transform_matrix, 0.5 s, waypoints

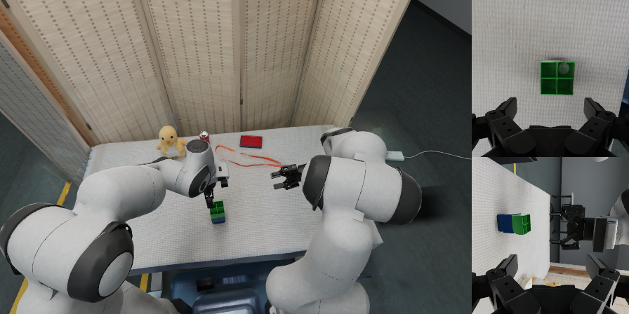R 421 -218 237, -7 97 -24, -2 24 97, 85. L 405 44 176, 0 -2 -100, -99 -10 0, 85. Camera -100 -53 1078, 62 -2 -79, -6 -100 -2
right matrix: -0.998 -0.020 -0.067 0.421 -0.070 0.236 0.969 -0.218 -0.004 0.971 -0.237 0.237; gripper: 0.085
left matrix: 0.101 -0.995 0.000 0.405 -0.995 -0.101 -0.016 0.044 0.016 0.002 -1.000 0.176; gripper: 0.085

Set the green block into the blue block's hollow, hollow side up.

right matrix: -0.998 -0.021 -0.067 0.421 -0.070 0.236 0.969 -0.218 -0.005 0.971 -0.237 0.237
left matrix: 0.098 -0.995 -0.004 0.392 -0.995 -0.098 -0.001 0.066 0.000 0.004 -1.000 0.187
